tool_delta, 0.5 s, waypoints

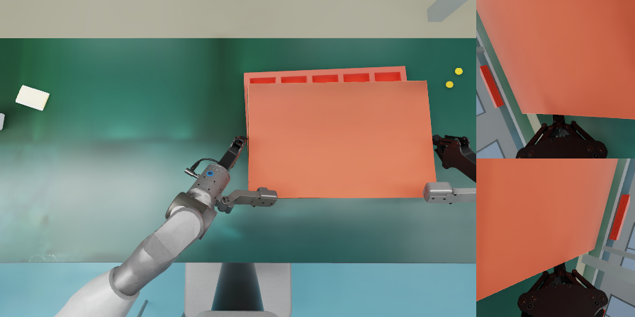R 486 648 123, -29 64 71, -24 -77 59, 0. L 11 651 121, 39 65 66, -33 76 -55, 0. Camera 735, 0 99 11, 100 0 0

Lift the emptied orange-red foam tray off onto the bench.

R509501502500501500500 L508497503500501500500
